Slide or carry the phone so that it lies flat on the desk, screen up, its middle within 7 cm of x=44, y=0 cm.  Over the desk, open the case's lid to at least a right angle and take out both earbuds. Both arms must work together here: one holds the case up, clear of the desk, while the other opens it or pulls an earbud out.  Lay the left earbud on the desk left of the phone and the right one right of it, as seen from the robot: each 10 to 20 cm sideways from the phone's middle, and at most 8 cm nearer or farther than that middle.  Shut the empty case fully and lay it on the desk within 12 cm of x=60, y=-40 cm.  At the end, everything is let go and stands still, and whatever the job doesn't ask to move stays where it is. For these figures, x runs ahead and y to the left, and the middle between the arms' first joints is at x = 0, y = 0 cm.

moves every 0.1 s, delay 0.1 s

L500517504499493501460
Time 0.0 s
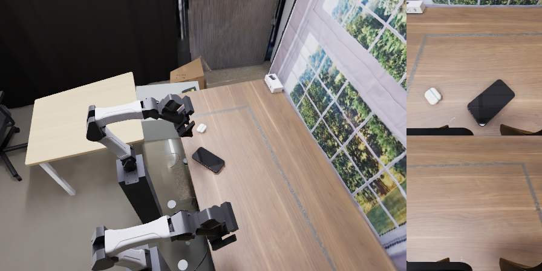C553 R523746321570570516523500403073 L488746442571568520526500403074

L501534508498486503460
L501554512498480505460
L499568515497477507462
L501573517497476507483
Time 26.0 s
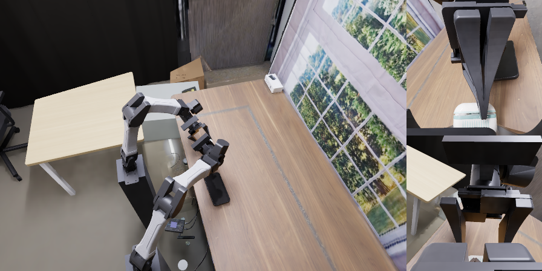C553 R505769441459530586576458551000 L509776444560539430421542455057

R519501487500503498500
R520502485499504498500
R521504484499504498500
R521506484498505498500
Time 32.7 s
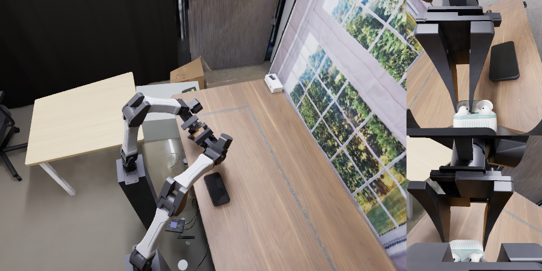C553 R514770442471544585577458548017 L509776444561538430421542454057

R501496500501500499495
R502496500501500499495
R501496500501500499495
R501496500501500499495
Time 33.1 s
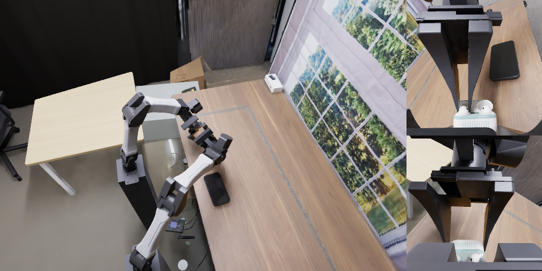C553 R514770442471544585577458548012 L510776444561539431422542454057

R502496499501500499507
R502495498
R502495497
R502495496
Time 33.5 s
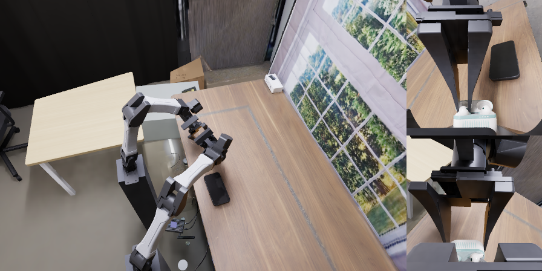C553 R514770442471544585577458548012 L510776444561538431422542454057

R503494495
R502493494
R502492492
R502491490
R504489486
R505487482
R507486477500501501500
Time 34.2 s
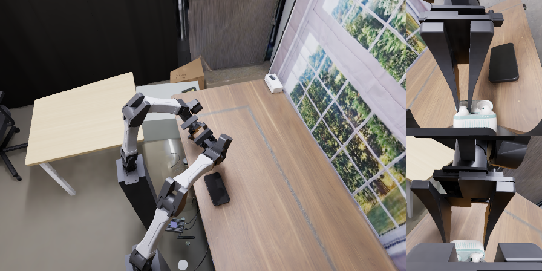C553 R513769441471544585576457548012 L509775443560537429421541454057

R509486472 L500502503
R508490468498508505500 L500504505
R508493464495515508500 L500505508504498501490
R506500462493522511500 L500505512505497501490
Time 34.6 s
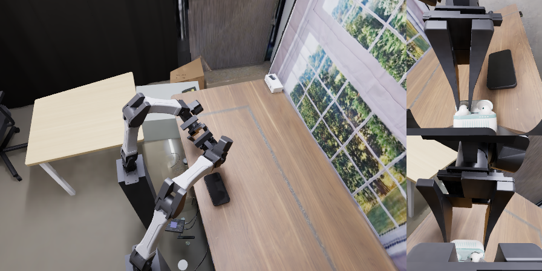C553 R513768437472544585577458547012 L509774439558533426420540455057

R507507463491527513500 L503504517507496500490
R505517463489529515500 L504504521508495499490
R503527463487531518500 L505505525509494499490
R500537464485531520500 L506503526510494498490
